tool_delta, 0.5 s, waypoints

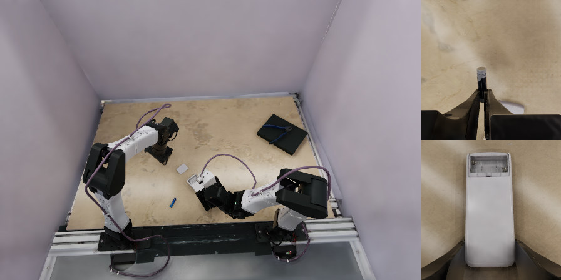R -30 926 346, -54 60 60, 74 0 67, 54. L -228 888 489, -29 95 14, 56 5 83, 9. Camera 945, -1 83 56, 100 2 0

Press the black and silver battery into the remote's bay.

R490500498501496498460 L449500468489489577491
